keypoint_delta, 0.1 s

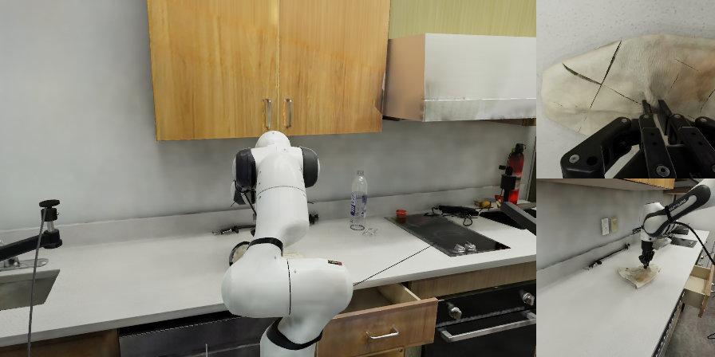R -2 637 1415, 3 100 1, -99 3 -13, 13. Camera 890, 0 24 97, 100 0 0

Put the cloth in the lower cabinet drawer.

R541434474480501489506499501
